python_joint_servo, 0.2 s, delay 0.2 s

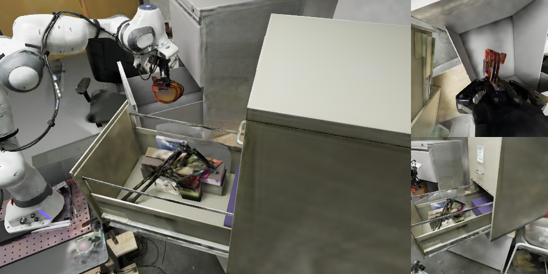R joints 13 17 6 -93 -2 116 40, 645 208 341, 12 5 -99, 35 93 9, 24. Camera 391 -798 1022, 28 64 -71, 91 -41 -1
arm.servo_j([0.223, 0.288, 0.101, -1.620, -0.035, 2.026, 0.698])
arm.gripper.move(0.024)

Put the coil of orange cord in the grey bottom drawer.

arm.servo_j([0.278, 0.395, 0.091, -1.626, -0.116, 2.130, 0.801])
arm.gripper.move(0.000)
